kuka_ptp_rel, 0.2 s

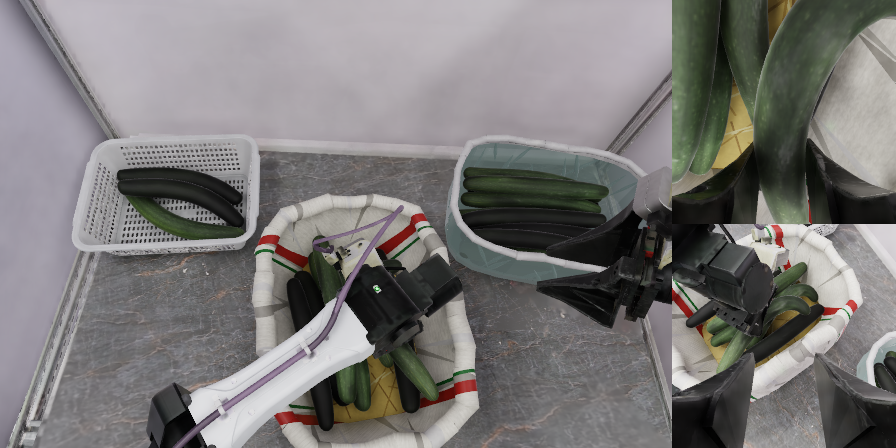R joints -15 86 118 -90 -68 -56, 280 -227 416, 42 85 -32, 89 -45 -2, 45. L joints -56 125 126 -78 -17 -83, 279 -69 167, 36 -1 -93, 46 -87 19, 31. Camera 70 20 888, 49 -1 -87, 0 -100 1

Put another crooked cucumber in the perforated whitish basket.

R: GRIP(44.6)
L: PTP_REL {A1 0.21, A2 0.19, A3 2.82, A4 -1.65, A5 0.04, A6 0.10}
L: GRIP(15.9)
